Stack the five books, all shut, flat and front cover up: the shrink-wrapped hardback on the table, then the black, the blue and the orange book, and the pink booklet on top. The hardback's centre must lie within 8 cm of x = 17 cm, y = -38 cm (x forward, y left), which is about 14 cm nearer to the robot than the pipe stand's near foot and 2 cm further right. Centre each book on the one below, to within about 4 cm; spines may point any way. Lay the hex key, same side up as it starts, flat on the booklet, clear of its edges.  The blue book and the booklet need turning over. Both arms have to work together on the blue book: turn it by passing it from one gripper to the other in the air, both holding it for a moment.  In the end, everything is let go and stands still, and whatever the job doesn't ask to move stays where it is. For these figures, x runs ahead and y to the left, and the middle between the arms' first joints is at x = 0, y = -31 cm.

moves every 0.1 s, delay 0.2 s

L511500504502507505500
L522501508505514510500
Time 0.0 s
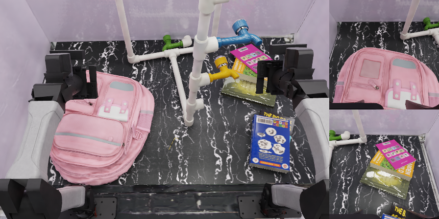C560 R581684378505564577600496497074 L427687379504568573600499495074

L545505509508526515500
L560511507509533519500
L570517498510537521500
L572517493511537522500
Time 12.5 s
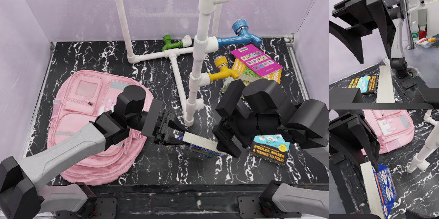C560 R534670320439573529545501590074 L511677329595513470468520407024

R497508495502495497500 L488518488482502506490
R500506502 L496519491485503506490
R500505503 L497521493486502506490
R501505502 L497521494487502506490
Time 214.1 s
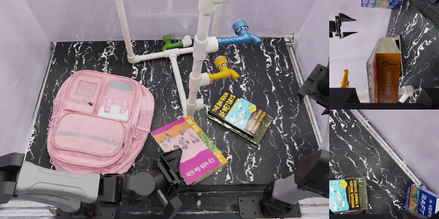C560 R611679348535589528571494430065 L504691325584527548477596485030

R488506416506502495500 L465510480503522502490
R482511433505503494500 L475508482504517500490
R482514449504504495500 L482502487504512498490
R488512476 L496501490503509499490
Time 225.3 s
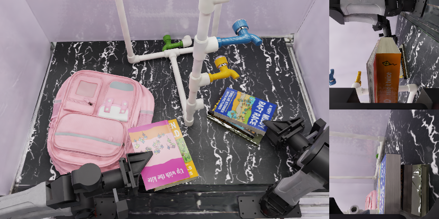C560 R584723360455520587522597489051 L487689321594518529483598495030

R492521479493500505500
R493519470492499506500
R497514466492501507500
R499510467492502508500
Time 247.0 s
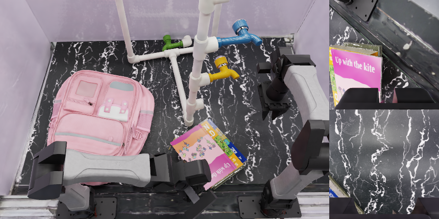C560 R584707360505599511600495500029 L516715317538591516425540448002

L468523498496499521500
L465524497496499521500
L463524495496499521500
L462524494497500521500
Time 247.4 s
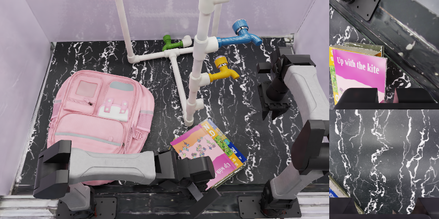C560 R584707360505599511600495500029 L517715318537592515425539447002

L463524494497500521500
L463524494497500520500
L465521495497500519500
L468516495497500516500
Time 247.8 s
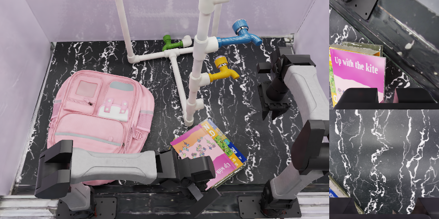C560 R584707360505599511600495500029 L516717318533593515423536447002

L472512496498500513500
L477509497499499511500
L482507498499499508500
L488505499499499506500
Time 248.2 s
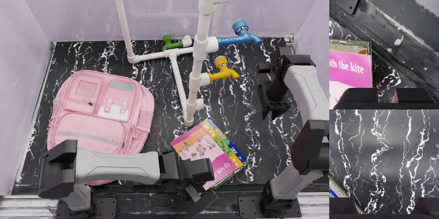C560 R584707360505599511600495500029 L511720317525596513420528446002

L493502499
L498501500
hold
L502499500
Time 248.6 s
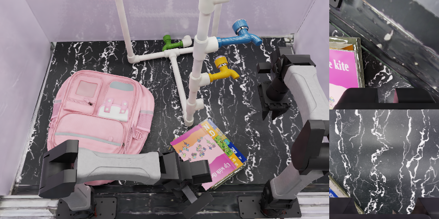C560 R584707360505599511600495500029 L507721316519597512419523446002

L502499500
L502499500
L502499500
L502499500
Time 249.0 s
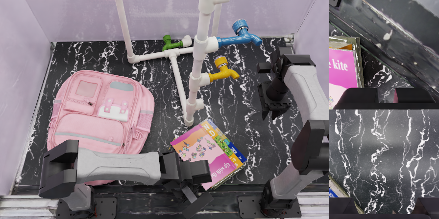C560 R584707360505599511600495500029 L507721316519597512419523446002

L502499501
L502499501
L502499500
L511498506500501499500
L520497512
L525496516
L526494516
L523494514501503498500
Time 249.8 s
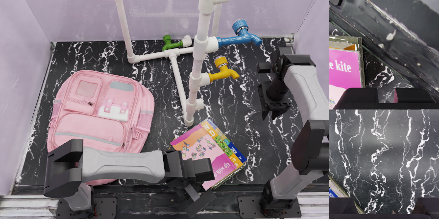C560 R584707360505599511600495500029 L511722319518598512420522444002

L522495513501503499500
L520495512501503498500
L519494511502502497500
L518492511502502497500
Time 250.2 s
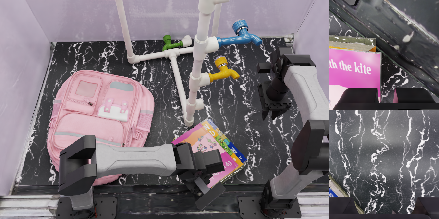C560 R584707360505599511600495500029 L518722323519597512420523444002

L520491511503502496500
L521491512503502496500
L521491513503503495500
L523491514503503494500
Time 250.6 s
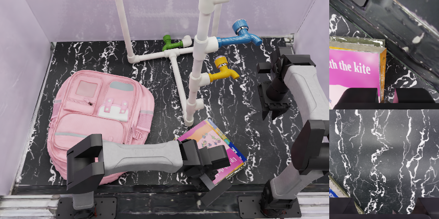C560 R584707360505599511600495500029 L521721325520597513420524444002

L524490515504502494500
L526489515504502493500
L528489516504502493500
L521490513504502494500
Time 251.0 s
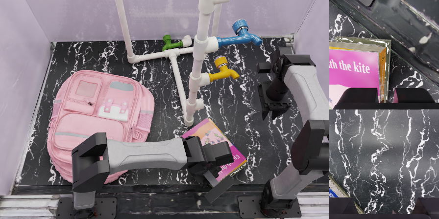C560 R584707360505599511600495500029 L525721327521597513420525445002

L516491510503502495500
L500490501502501499500
L489490494500501502500
L478487489499501505500
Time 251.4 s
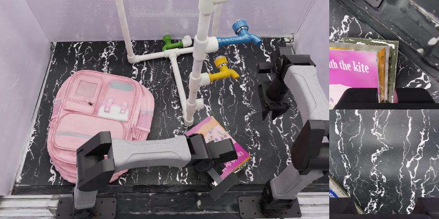C560 R584707360505599511600495500029 L527721329522597513421526445002

L468483484498501507500
R500500500499498501500 L470464484499500504500
R499500500499497501500 L478447484500500500500
R499497493502487504500 L476445514501488490500
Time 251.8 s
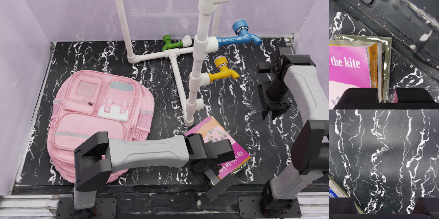C560 R584707360505599511600495500029 L521718327517598512420520444002

R499493485504478507500 L471448545501477482500
R498488471510467510495 L452457565502467479500
R497483460515459511495 L442465571503463479500
R493485460518456509494 L438471560504464480500
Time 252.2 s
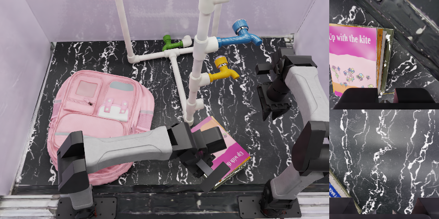C560 R585707357499599514599499515027 L512703337526595517435530430002

R489489465518455506500 L439471553505465479500
R480497476513454501495 L434471546507465478500
R474502485509454497500 L429471543509464477500
R464504494505454494500 L425472534511464477500
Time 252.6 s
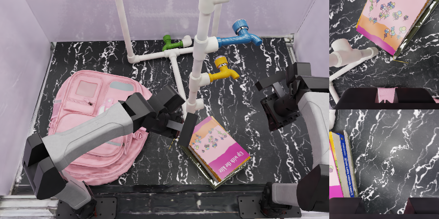C560 R584701346484594529586498552020 L488696358532589533476542412002

R459504498503455491500 L423473528513464478500
R453503499503456489500 L422474519515463479500
R451503500503457486500 L420475513517463479500
R448501500505458485500 L419477503519463481500
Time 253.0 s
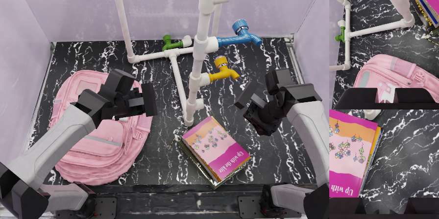C560 R569702345477594523549491586018 L458689369529577557524552418002

R445498501507458486500 L417478495520462483500
R444495501508457487500 L434482490518469487500
R444495502508456487500 L449486489515476490500
R443496505507454487500 L475492494509488495500
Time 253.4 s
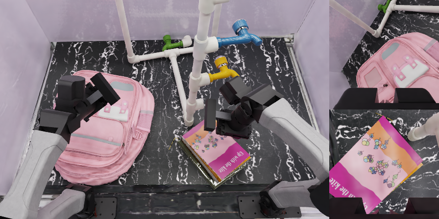C560 R548703343480597514500485599018 L428683367510561578563557448002

R443498507506453487500 L491496498505496497500
R443502514503452486500 L501498501
R443506520501451485500 L502498500
R443514524499452485500 L502498500
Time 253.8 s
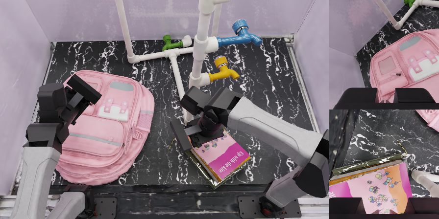C560 R527702345484598511453483586018 L421682366504556583571557458002

R442520522498453485500 L501497500
R453522515498463488500 L501497500
R463520509498472491500 L501498499
R483511502499483494500 L500498499
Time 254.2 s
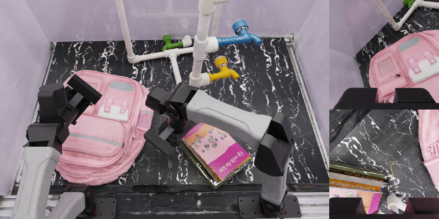C560 R505709353492600504419492558018 L421682366504556583571557458002

R495503499500490495500
R502498497500494496500
R502498497500496497500
R501499497500497498500
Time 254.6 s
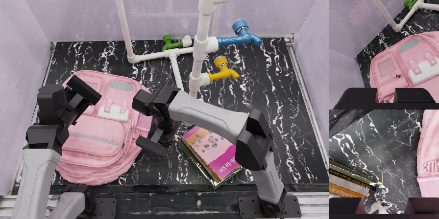C560 R500712355495600502412495548018 L421681366505554584571557459002

R502500497500497498500
R501500498
R501500498
hold
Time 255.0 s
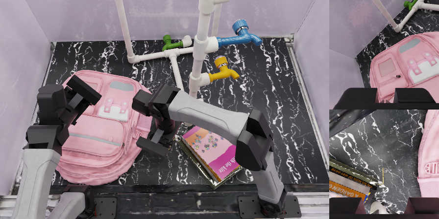C560 R500711354496600502411496546018 L421681366505554584571557459002

hold
hold
hold
R493511497504502500500
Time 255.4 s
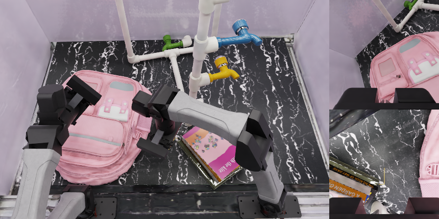C560 R501711354497600502411497545018 L421681366505554584571557459002

R487522494509503501500
R486534491508502501500
R488540491506502501500
R490538499505503503500
R492537504504503504500
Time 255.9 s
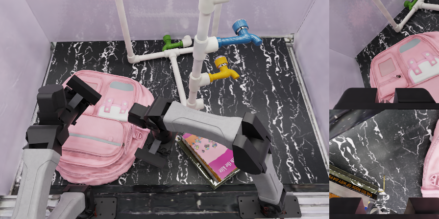C560 R498720349501600506409498542018 L421681366505554584571557459002

R494531506503503503500
R496528504502503503500
R497524504501502502500
R500523502
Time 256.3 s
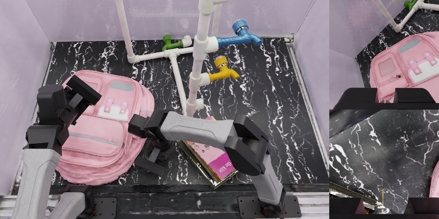C560 R497729349500600509410496543018 L421681366505554584571557459002

R501521502
R502519501
R502517501500502500500
R502515501
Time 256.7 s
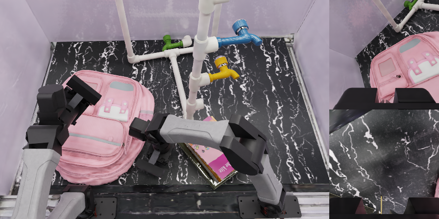C560 R497734349499600509410495543018 L421681366505554584571557459002

R504515500499502499500
R505516500
R506516499
R505514500
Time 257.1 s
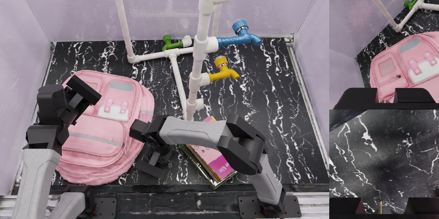C560 R497736349499600509410496543018 L421681366505554584571557459002

R504510500
R503508501
R503507501
R503507500
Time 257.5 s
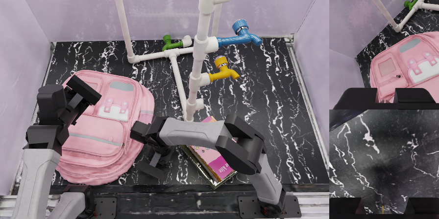C560 R498738349500600509410496543018 L421681366505554584571557459002

R503507500
R503506500
R502504500
R501504499
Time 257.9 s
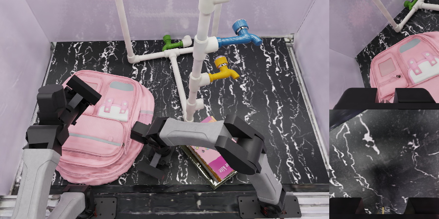C560 R498739349500600509410496543018 L421681366505554584571557459002

R501504499
R501503499
R501503499
R501503499
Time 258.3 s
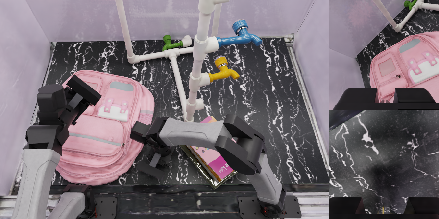C560 R498739349500600509410496544018 L421681366505554584571557459002

R501503499
R501503499
R501503499
R501503499
R501505500
R500507500
R501507500499500499491
R501507499499500499491
R502505498499500499495
R503502497
R505502496498500497493
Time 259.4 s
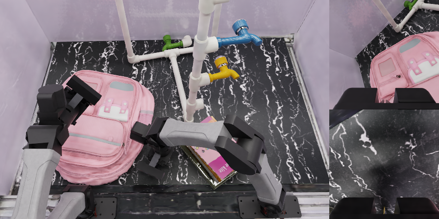C560 R497739349498599510411494544008 L421681366505554584571557459002

R502502498
R503502497
R504502497498499498500
R502497498498499497500
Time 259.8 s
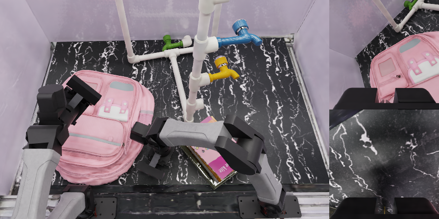C560 R498739349500600510411495545001 L421681366505554584571557459002

R500491499498499496500
R499485499497499496500
R498479500497499496500
R501462499498499496500
R503448497498500497500
R507437496498500497500
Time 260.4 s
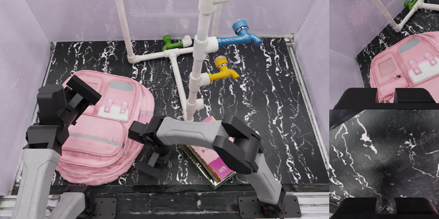C560 R497736349503600508411499545001 L421681366505554584571557459002

R510430494498499497500
R505425496500499501500
R498421499502499505500
R500438498501499505500
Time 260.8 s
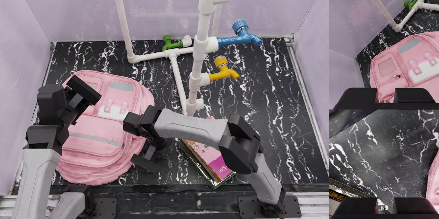C560 R496721350505600507411501545001 L421681366505554584571557459002

R504458497501500503500
R510477494
R510483494
R506483496
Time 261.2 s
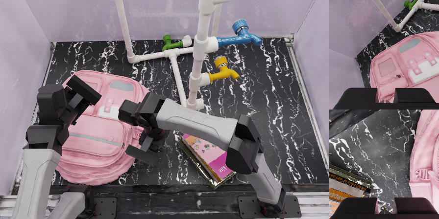C560 R495710351502600509411498545001 L421681366505554584571557459002

R504483497
R503483498
R500484499501500504500
R499486500501500504500
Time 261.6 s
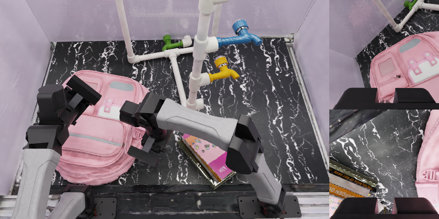C560 R497709350504600508411500545001 L421681366505554584571557459002

R498492500
hold
R499504500
R500505500
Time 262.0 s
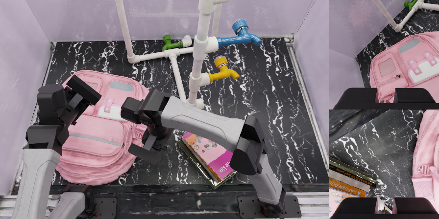C560 R496705350500600509411496545001 L421681366505554584571557459002

R500504500
R500504500
R500504500
R500504500
R500504500
R500504500
R500504500
R518505496500507500500
R535506492501515502500
R553503487501519502500
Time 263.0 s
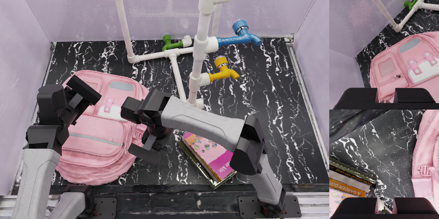C560 R497706349501600508411497545001 L421681366505554584571557459002

R557491489503521505500
R554488491504521507500
R553492490504520506500
R547499491503517505500
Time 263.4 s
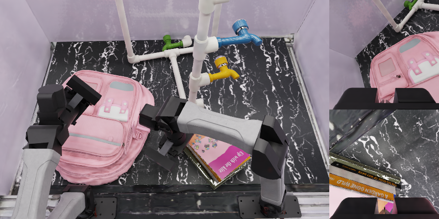C560 R517708344505600507421500561001 L421681366505554584571557459002

R541504493503515505500
R526509497503510504500
R515514499503505504500
R504512501502502504500
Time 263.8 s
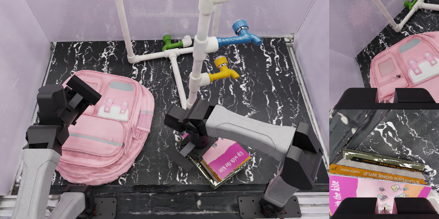C560 R533710340506600507431499572001 L421681366505554584571557459002

R500509502502502503500
R497503504502501504500
R498502503502501503500
R500501502
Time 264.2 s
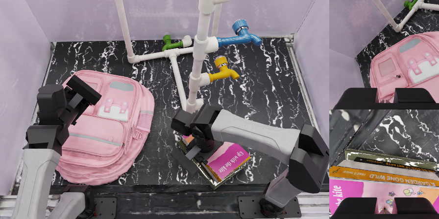C560 R535714340505600507432499573001 L421681366505554584571557459002

hold
R501500502501501501514
R501500502501501501509
R501500502501501501508
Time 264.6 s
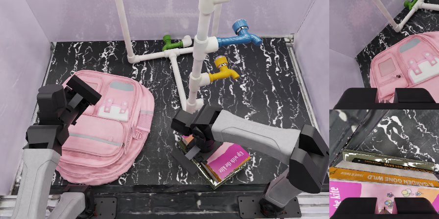C560 R535714340505600507432498573001 L421681366505554584571557459002

R498501503
R501500499500500500505
hold
hold
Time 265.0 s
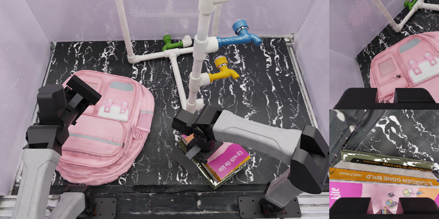C560 R535714340504600508433497574008 L421681366505554584571557459002

hold
R502500499500500499508
R503500499499500498508
R504492498499500498505
R504483498
R501476499
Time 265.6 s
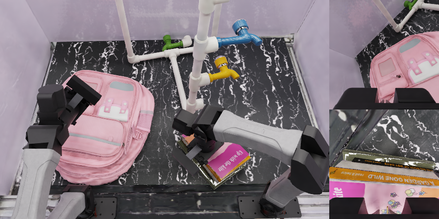C560 R536714340504600508433497574016 L421681366505554584571557459002

R497469501500500501500
R515470514502511508506
R535474526504523514506
R556476530506532517508
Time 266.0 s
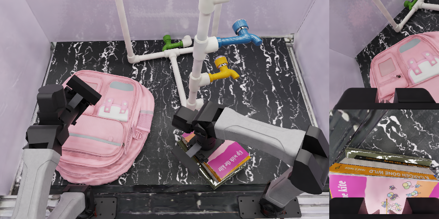C560 R535709341502600508434495575018 L421681366505554584571557459002

R562478526507533517500
R562484518508532514507
R562488516507532512500
R565492512506533508500
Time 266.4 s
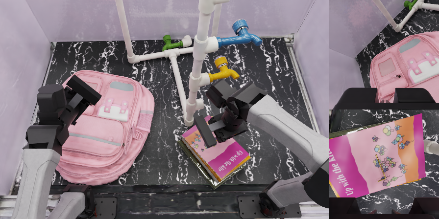C560 R559701351491598519472479594027 L421681366505554584571557459002

R568494511505534505500
R569496504504534503500
R570497499503534502500
R557497494502528501500
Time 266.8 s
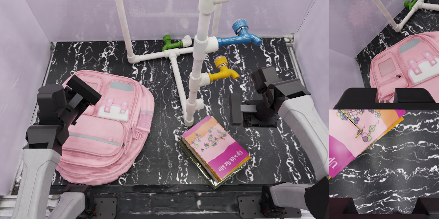C560 R584700355496596528514473595030 L421681366505554584571557459002

R543497493502522501500
R521497496501511501500
R507497499501505501500
R499497501
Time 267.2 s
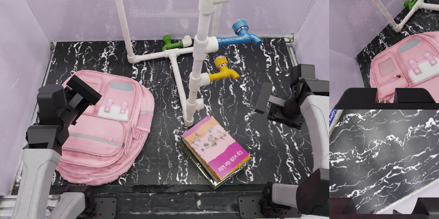C560 R601700352504596529541472587030 L421681366505554584571557459002

R498497501
R498497501
R498497501
R498497501
R498497501
R499497501
